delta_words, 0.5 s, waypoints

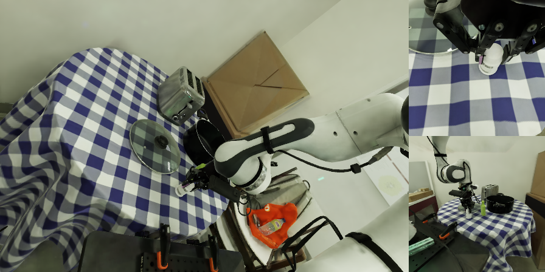R 451 503 487, 0 100 0, 100 0 8, 38. Camera 553, 48 45 75, 68 -73 0

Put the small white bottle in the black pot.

R right 2 up 77 away 7 tipaway 0 close 37
